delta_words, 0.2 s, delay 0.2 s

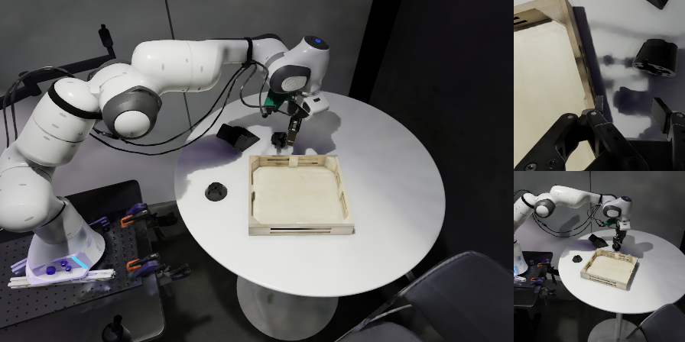R 116 741 796, -11 99 4, 25 -2 97, 54. Camera 837, 0 75 66, 100 0 0

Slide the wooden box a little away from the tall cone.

R right 2 up 3 near 32 tipnear 1 ccw 10 tipright 4 close 10
